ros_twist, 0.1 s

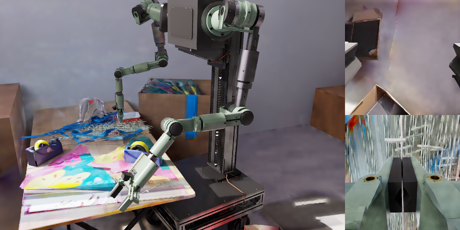R 231 -630 68, 0 -1 -100, -19 -98 1, 1. L 668 460 208, 72 0 -69, -1 -100 -1, 75. Base. Camera 960 1354 869, -47 -81 -34, -87 50 0

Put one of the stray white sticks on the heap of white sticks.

right_twist: {linear: {x: 0.002, y: 0.003, z: -0.053}, angular: {x: 0.00, y: 0.00, z: 0.00}}
right_gripper: {position: 0.000}
left_twist: {linear: {x: 0.000, y: 0.000, z: 0.000}, angular: {x: 0.00, y: 0.00, z: 0.00}}
left_gripper: {position: 0.075}
cmd_vel: {linear: {x: 0.000, y: 0.000}, angular: {z: 0.00}}
